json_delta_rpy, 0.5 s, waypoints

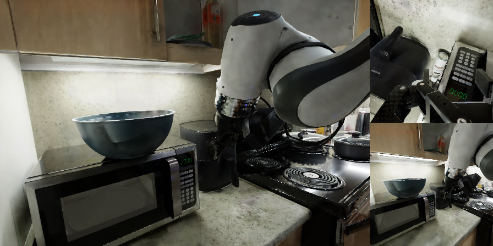R 502 113 288, 49 -29 -82, -4 93 -36, 66. Camera 163 485 455, 80 -58 -15, -59 -81 -5

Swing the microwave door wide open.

{"arm": {"position": {"x": 17.3, "y": 57.8, "z": -49.3}, "rotation": {"roll": 8.8, "pitch": -3.7, "yaw": -5.6}}}
